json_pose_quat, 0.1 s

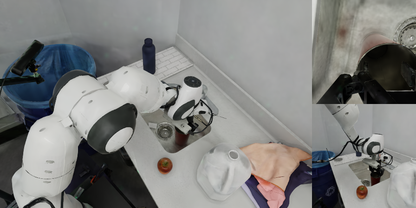R 603 -41 -30, 0 0 -100, 0 100 0, 55. Camera 119 -313 874, 44 42 -79, 69 -72 0
{"arm": {"position": [0.603, -0.041, -0.030], "rotation": [0.000, -0.002, -1.000, -0.002], "gripper": 0.055}}

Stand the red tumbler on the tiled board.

{"arm": {"position": [0.602, -0.041, -0.020], "rotation": [0.001, -0.003, -1.000, -0.002], "gripper": 0.088}}
